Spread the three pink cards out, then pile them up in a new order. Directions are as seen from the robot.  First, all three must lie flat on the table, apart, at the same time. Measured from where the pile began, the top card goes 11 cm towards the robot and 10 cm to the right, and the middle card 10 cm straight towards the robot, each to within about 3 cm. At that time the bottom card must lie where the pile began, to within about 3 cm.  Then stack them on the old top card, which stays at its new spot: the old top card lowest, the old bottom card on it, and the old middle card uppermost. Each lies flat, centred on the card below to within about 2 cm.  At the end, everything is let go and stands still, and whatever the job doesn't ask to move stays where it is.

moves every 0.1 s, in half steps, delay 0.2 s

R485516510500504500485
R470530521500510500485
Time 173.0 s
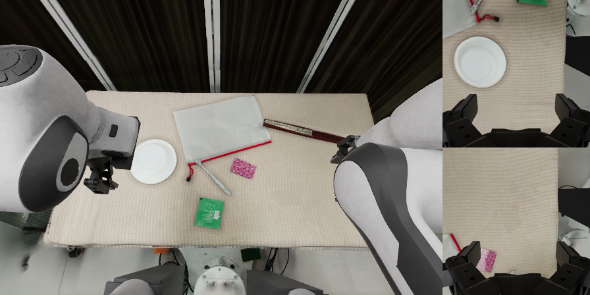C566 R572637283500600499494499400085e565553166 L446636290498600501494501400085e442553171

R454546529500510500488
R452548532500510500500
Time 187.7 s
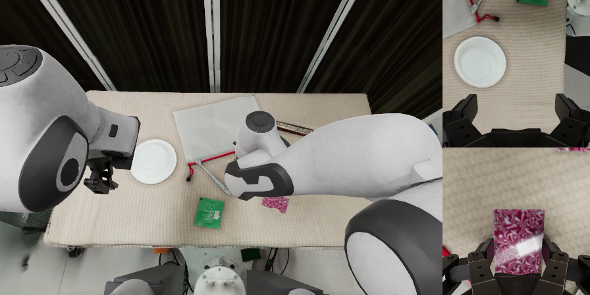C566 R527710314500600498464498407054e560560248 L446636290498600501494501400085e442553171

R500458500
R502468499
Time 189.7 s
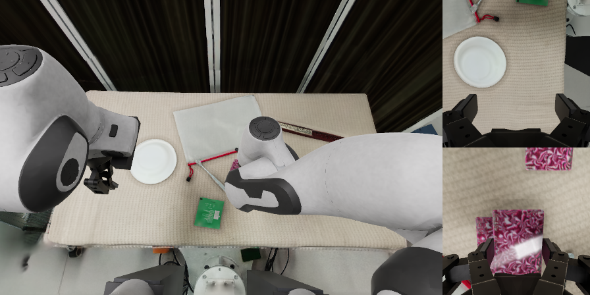C566 R528703302499600498464498407054e560553238 L446636290498600501494501400085e442553171

R502516439
R500514452
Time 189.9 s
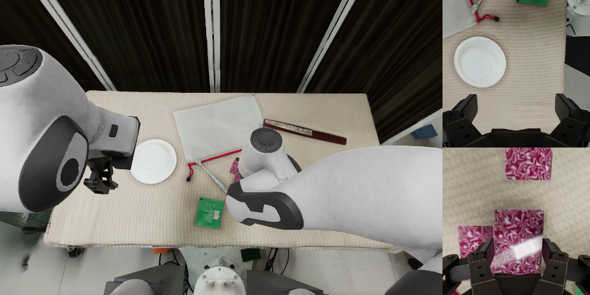C566 R529704297499600498464498407054e560552235 L446636290498600501494501400085e442553171

R500516474
R500522489
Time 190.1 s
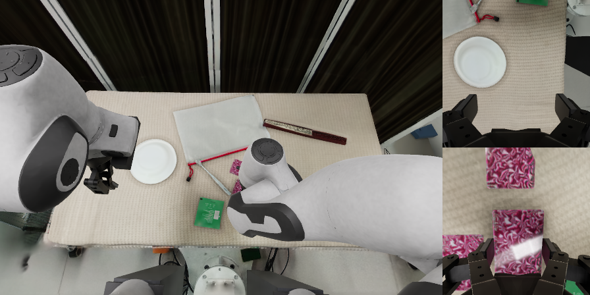C566 R529706290499600498464498407054e559552234 L446636290498600501494501400085e442553171

R501524493
R499516496
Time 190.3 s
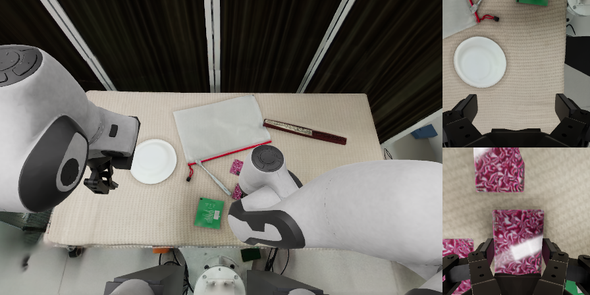C566 R529707289499600498464498407054e559552235 L446636290498600501494501400085e442553171

R500502504500500500516
R499500503500500500516
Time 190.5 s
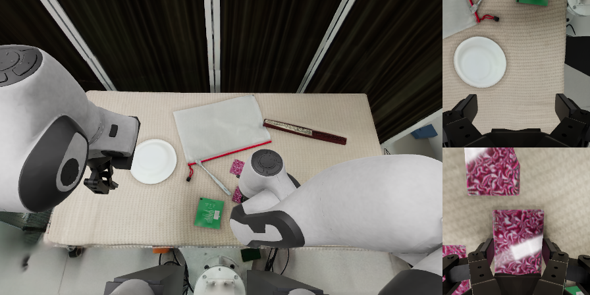C566 R529710288499600498464498407054e559553236 L446636290498600501494501400085e442553171

R500500500500500500515
R500500500500500500506
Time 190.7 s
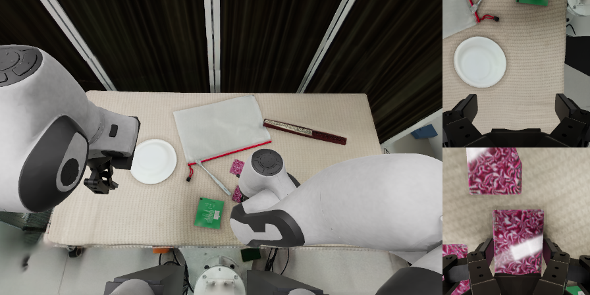C566 R529709289499600498464498407064e559553237 L446636290498600501494501400085e442553171

R499484509
R498468516
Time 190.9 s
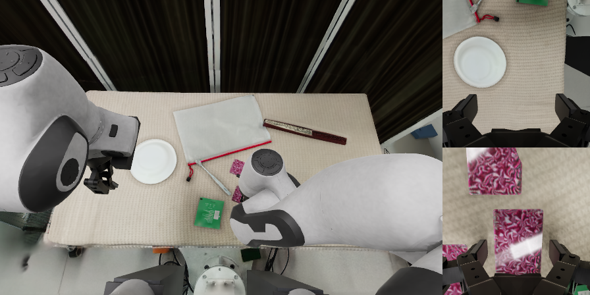C566 R529709289499600498464498407070e559553236 L446636290498600501494501400085e442553171

R497462542501500497500
R495470558
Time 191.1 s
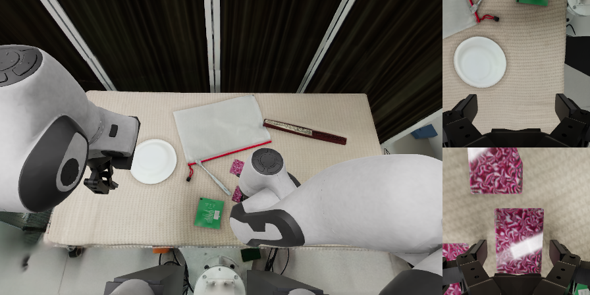C566 R529707290499600498464498407070e559552234 L446636290498600501494501400085e442553171

R497488551
R499496546
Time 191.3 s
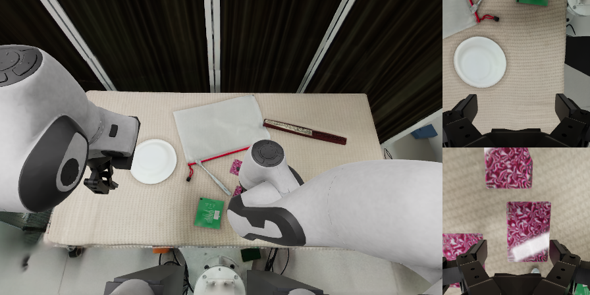C566 R528703296500600499463499407070e560551233 L446636290498600501494501400085e442553171

R497498542502500499500
R497498546
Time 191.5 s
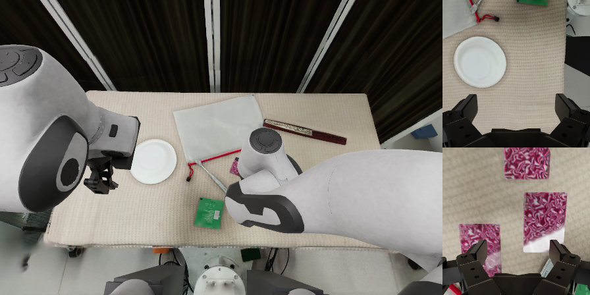C566 R528702300500600499463499407070e560552235 L446636290498600501494501400085e442553171

R498500538
R498502522
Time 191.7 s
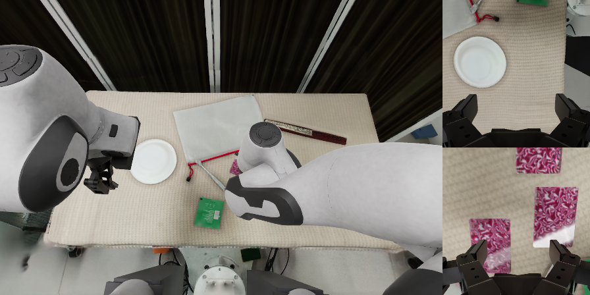C566 R528702305500600500463500407070e560553237 L446636290498600501494501400085e442553171

R499500520
R500500517
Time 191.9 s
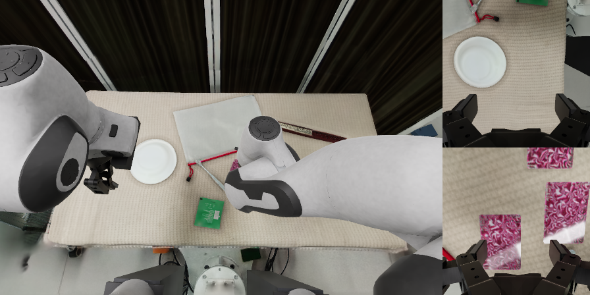C566 R527702308500600500463500407070e560554239 L446636290498600501494501400085e442553171

R499502520
R499502518
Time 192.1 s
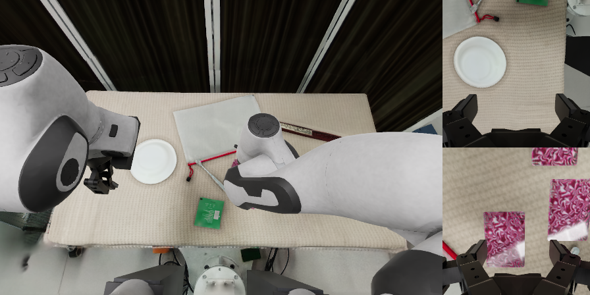C566 R527701309500600500463500407070e560554239 L446636290498600501494501400085e442553171

R500502515
R500500515
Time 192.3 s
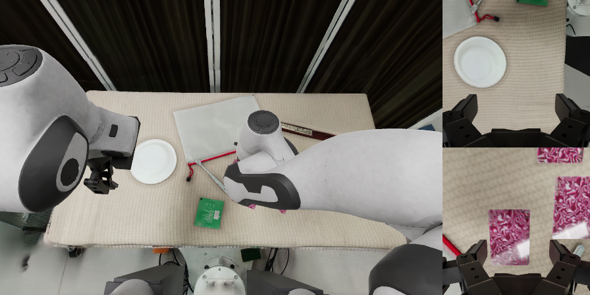C566 R527702311500600500463500407070e560555240 L446636290498600501494501400085e442553171

R499500513
R499502509
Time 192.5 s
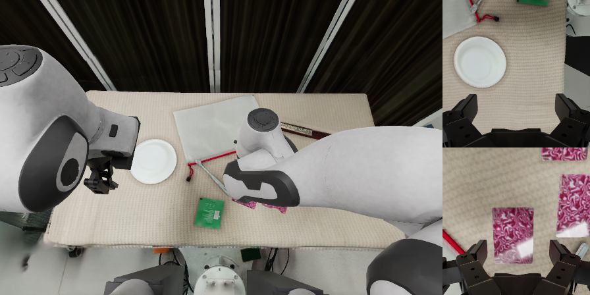C566 R527701312500600500463500407070e560555241 L446636290498600501494501400085e442553171

R501502504
hold
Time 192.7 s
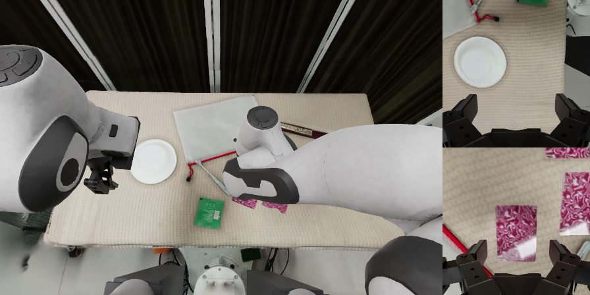C566 R527701313500600500463499407070e560555241 L446636290498600501494501400085e442553171

hold
hold
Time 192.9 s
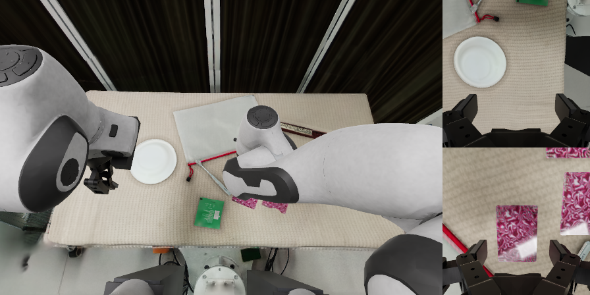C566 R527701313500600500463499407070e560556242 L446636290498600501494501400085e442553171

R501522502
R500542504500498500500
R499550503
R500540504
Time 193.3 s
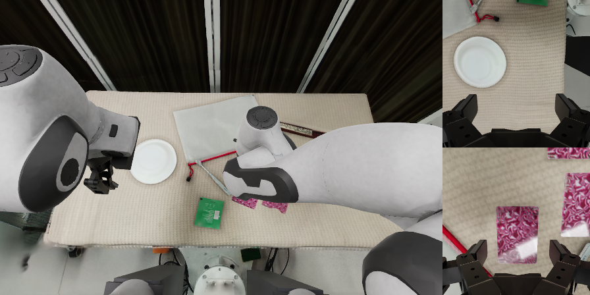C566 R527705313500600499464499407070e560557245 L446636290498600501494501400085e442553171

R500516504
R497508503
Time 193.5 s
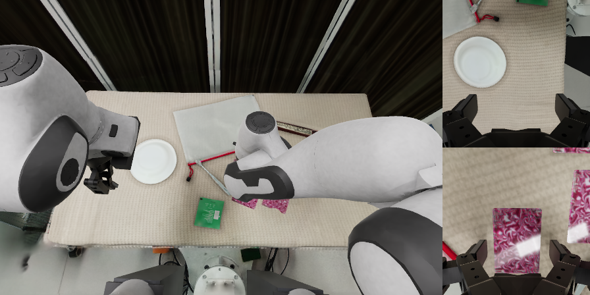C566 R527710314500600499464499407070e559560248 L446636290498600501494501400085e442553171

R500506500
R502504499
